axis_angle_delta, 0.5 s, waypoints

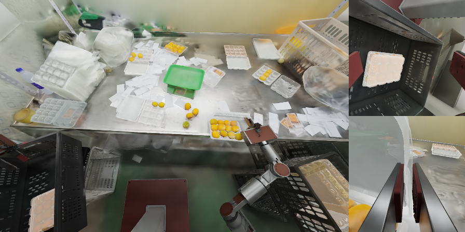R 631 -629 134, 98 19 -9, 20 -98 9, 7. L 398 591 167, -52 -50 -70, -51 -48 72, 84. Camera 333 -175 764, 46 -1 -89, -2 -100 0

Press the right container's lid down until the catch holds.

right position: -4.9 -0.1 5.1; rotation: 0.20 0.80 -0.56 11.5; gripper: 3.0
left position: 0.0 0.0 0.0; gripper: 8.4
